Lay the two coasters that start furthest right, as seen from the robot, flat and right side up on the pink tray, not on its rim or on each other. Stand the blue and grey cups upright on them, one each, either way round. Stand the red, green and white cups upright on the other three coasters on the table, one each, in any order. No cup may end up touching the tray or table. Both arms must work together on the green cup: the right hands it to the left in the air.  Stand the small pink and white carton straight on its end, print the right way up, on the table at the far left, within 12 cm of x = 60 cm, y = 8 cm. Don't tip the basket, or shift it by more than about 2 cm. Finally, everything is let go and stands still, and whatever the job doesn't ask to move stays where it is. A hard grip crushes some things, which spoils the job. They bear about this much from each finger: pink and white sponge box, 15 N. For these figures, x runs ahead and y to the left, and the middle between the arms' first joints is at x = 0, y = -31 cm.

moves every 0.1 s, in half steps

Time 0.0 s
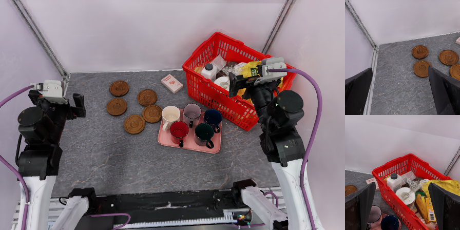C559 R557619366482488598598488517085 L416642359496507600598517503085

L506504502498500500460
L512510503496500500460
L530524510490500497460
L543536514486498495483
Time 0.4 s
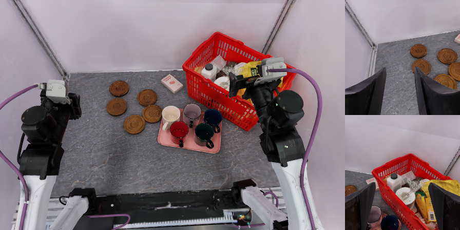C559 R557619366482488598598488517085 L419643359497509600598517501038

L563556519478496493488
L573572524472490490500
L585586527467486488500
L589592527465482488500
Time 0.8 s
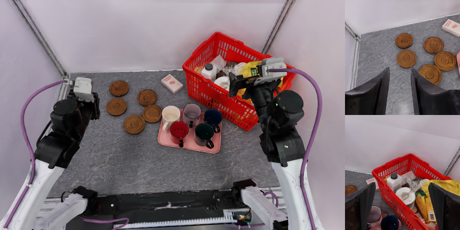C559 R557619366482488598598488517085 L435655364501525597599515495031

L593590527465478486500
L597578525467478484500
L599564525473478483500
L603552526477478481500
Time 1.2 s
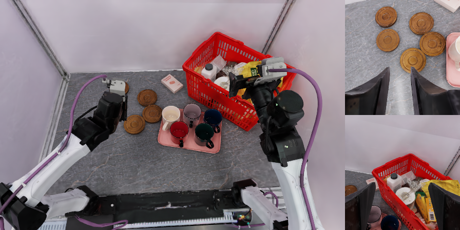C559 R557619366482488598598488517085 L453674368498547588599513495031

L605556526477480481500
L609562526477482483500
L611568526477482483500
L615570528477484485500
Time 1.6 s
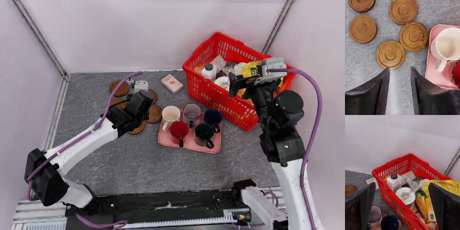C559 R557619366482488598598488517085 L471688373496560580600509499031

L607564528481486485500
L595560525485488487500
L575548520489490487500
L563536519493492488500
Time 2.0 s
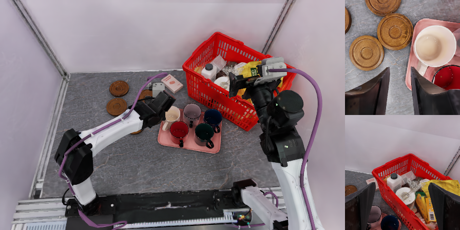C559 R557619366482488598598488517085 L485701377494568573600507502031

L545520516497494490500
L531510514498496492500
L520496507500498492500
L518484507502498492500
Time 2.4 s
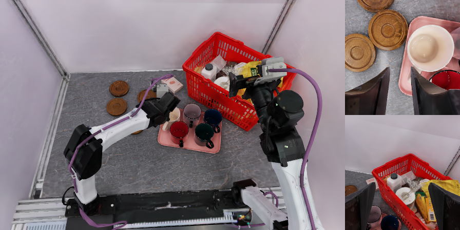C559 R557619366482488598598488517085 L488706378493570571600506504031

L516480507504498492500
L514478507504498492500
L514480505504498492500
L514480505502498494500
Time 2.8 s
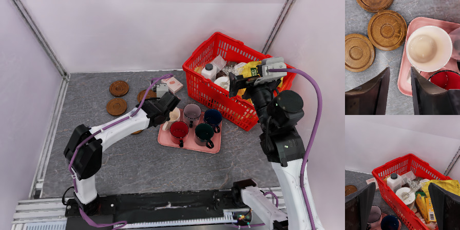C559 R557619366482488598598488517085 L488706378493570571600505504031

L512482505502500494500
L508488502
hold
L498504496
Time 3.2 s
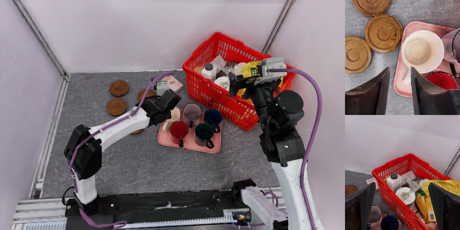C559 R557619366482488598598488517085 L490703379496569572600501505031

L498504496
L498504496
L498504498
L498504498
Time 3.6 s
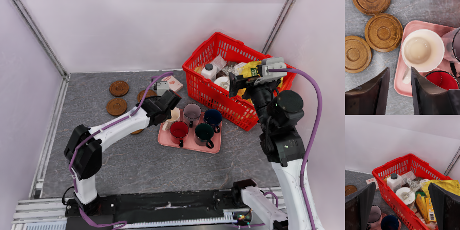C559 R557619366482488598598488517085 L490703379496569572600502505031

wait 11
L500508506
L503516510
L507536524
L508554538
L507564548
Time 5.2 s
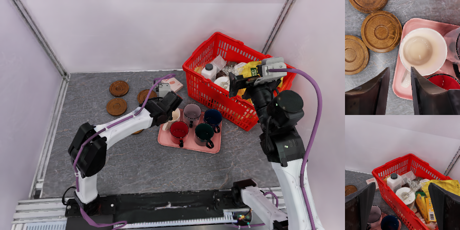C559 R557619366482488598598488517085 L492709380495571570600503504031

L505568554
L497558552506498496500
L499546550506500496500
L500526540508500496500
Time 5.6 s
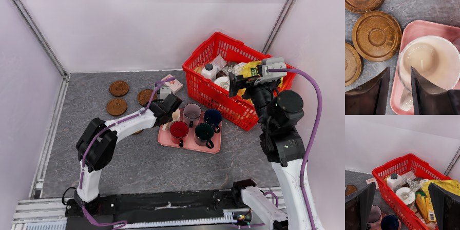C559 R557619366482488598598488517085 L491720385494572570600504505031

L502514534508500494500
L501504526506500496500
L499500522506500496500
L495500518
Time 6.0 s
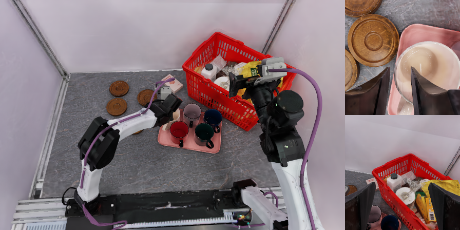C559 R557619366482488598598488517085 L492722387495571571600503504031

L495496518
L493498516
L493498516
L493498514502500498470
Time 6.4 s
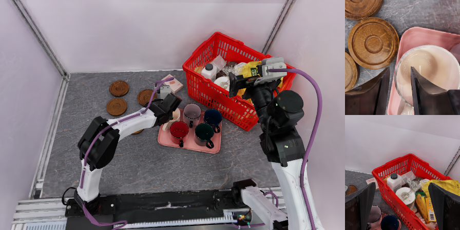C559 R557619366482488598598488517085 L492721388495570571600502504031

L496500508502500500470
L500500502500500500481
L500500500500500502494
L500500500500500500494
L500500500500500500494
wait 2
L500490502
L500480504
L500458508
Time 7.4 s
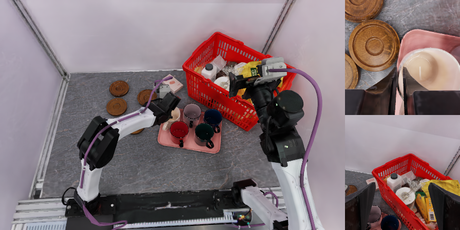C559 R557619366482488598598488517085 L491721389496570572600502504008

L501434512
L501418516
L505404522
L503408524506498494494
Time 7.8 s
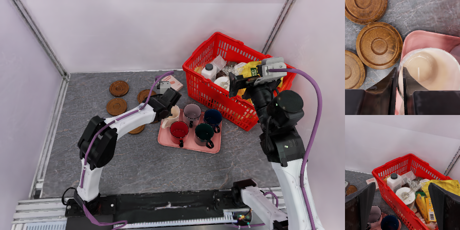C559 R557619366482488598598488517085 L491716390494571570600505504008

L499418522506498492494
L485428527506498494494
L472428535506498492494
L447420555508498492494
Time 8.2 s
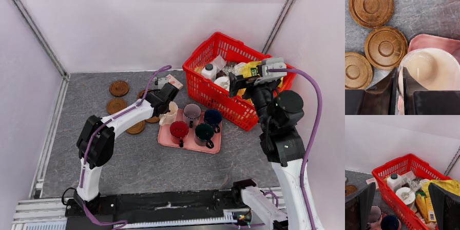C559 R557619366482488598598488517085 L487713392492573568600507504008

L430408570511500489494
L405402587513500489494
L391398596515502489494
L384398606517504487494
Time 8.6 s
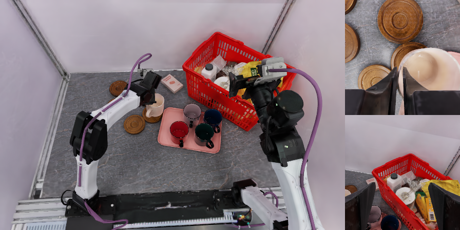C559 R557619366482488598598488517085 L469711403489575565599508508008

L386400610519508487494
L390416610519510487494
L396438613519512489494
L400464613515512491494
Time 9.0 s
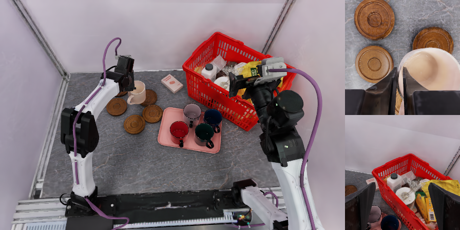C559 R557619366482488598598488517085 L446707418490574566599506509008

L400478613515512491494
L412476605517512491494
L421468596519512491494
L444456581520512493494
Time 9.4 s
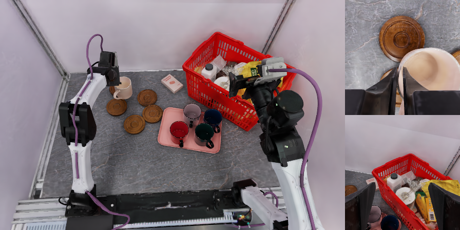C559 R557619366482488598598488517085 L429714429490576564599505509008

L460452572520512493494
L483452553518510493494
L498454540518510493494
L510450529516508493494
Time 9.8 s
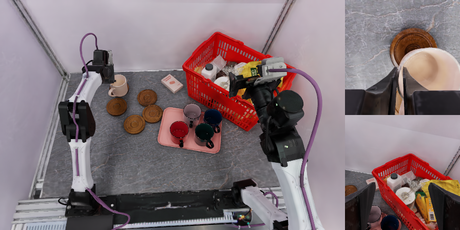C559 R557619366482488598598488517085 L422717435492575565600505507008

L515442525518506493494
L513440525518504493494
L513440525518504493494
L513440525518504493494
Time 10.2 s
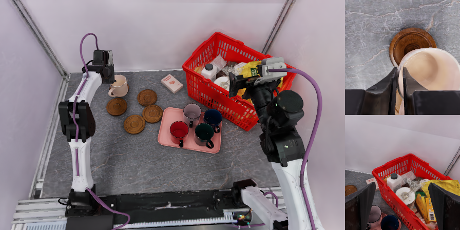C559 R557619366482488598598488517085 L422717435493575565600505506008

L513440525518504493494
L511440525518502493494
L507444524518502495494
L505450520514500497494
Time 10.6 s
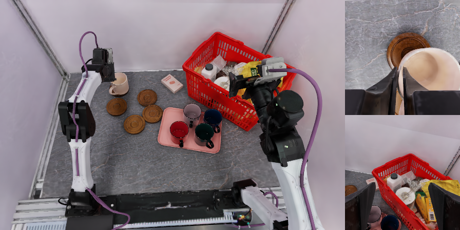C559 R557619366482488598598488517085 L423714438496573568600502504008

L501462512510500499494
L500472504506500498494
L500486498
L498492494
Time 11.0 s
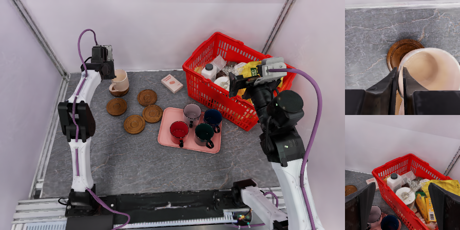C559 R557619366482488598598488517085 L424711439497570571600501504008

L498494494
L498494494
L496494494
L496496494
L498500494
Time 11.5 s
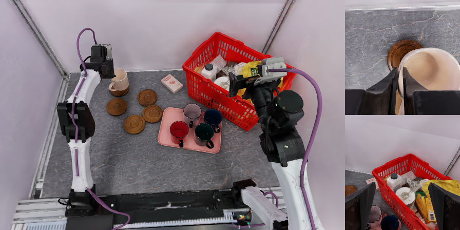C559 R557619366482488598598488517085 L423709439497569572600501504008

L498508494
L500514496
L502514496
L502510498
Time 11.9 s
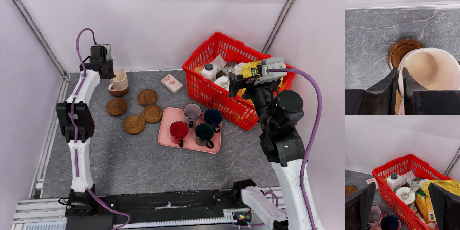C559 R557619366482488598598488517085 L423709439497570571600501504008

L502508500
L502508500
L502506500
L502506500
L494508506
L487510509
L477518519
L466526528
L468540530
L475564523
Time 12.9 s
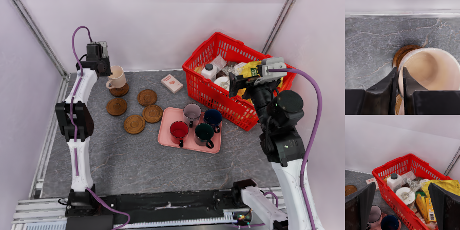C559 R557619366482488598598488517085 L420707442496568573600499506008

L489574511492502504494
L499566510494504504494
L503556510496504504494
L504554508496504504494
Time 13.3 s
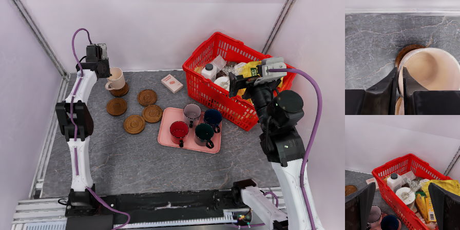C559 R557619366482488598598488517085 L418710442495569572600500507008

L504550508496504504494
L504548506494504504494
L504544506494504504494
L504544506496504504494
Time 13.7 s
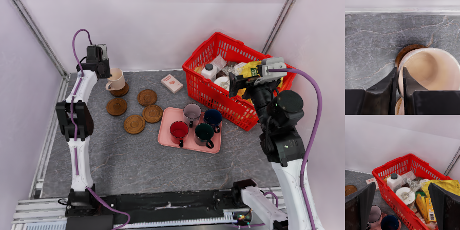C559 R557619366482488598598488517085 L418712442495569572600500506008

L502540506496504502494
L500528506
L500520502
L502514502
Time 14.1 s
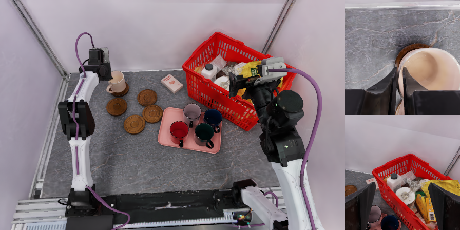C559 R557619366482488598598488517085 L418718443495571571600501505008

L502514500
L502516500
L502512498
hold
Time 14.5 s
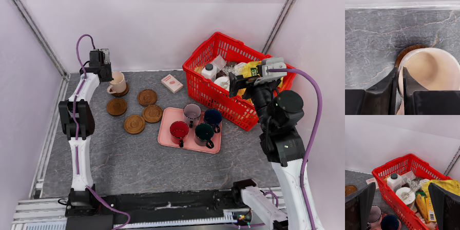C559 R557619366482488598598488517085 L418720443496570572600501505008

L502504496498500500524
L500504494498500500524
L500504492496500500521
L499508488494500500500
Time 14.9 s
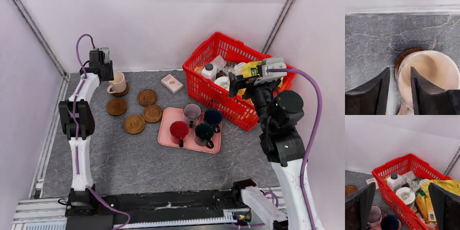C559 R557619366482488598598488517085 L418719445496568573600501505030

L499510486492500500500
L501510486492500500500
L501510486492500500500
L501498484494500500500
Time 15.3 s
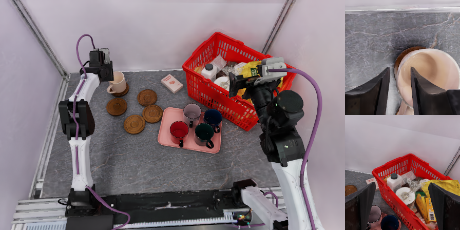C559 R557619366482488598598488517085 L418719444496569572600501505030

L499484486
L499462484
L501438484
L501412482
